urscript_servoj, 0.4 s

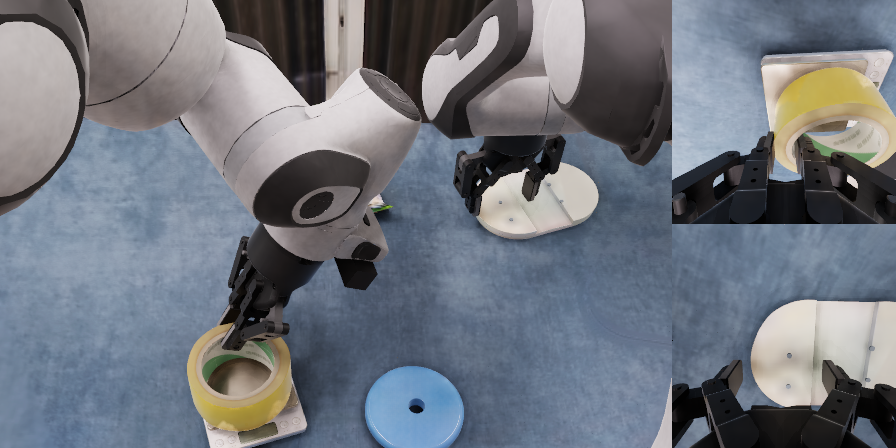R joints 1 33 0 -113 0 145 -63, 611 -236 34, -1 0 -100, 33 -94 0, 71. L joints -13 16 -19 -133 28 120 -22, 382 91 77, -16 48 -86, -96 -26 3, 18. Camera -136 -17 835, 66 0 -75, 0 -100 0
servoj([0.0169, 0.5765, 0.0003, -1.9636, -0.0019, 2.5221, -1.0990]) # right
rq_move(43) # right
servoj([-0.2300, 0.2779, -0.3235, -2.3240, 0.4916, 2.0965, -0.3842]) # left
rq_move(201) # left

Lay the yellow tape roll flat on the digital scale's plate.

servoj([0.0230, 0.6026, -0.0025, -1.9507, -0.0049, 2.5491, -1.0897]) # right
rq_move(42) # right
servoj([-0.2374, 0.2920, -0.3142, -2.3284, 0.5249, 2.1335, -0.4242]) # left
rq_move(255) # left
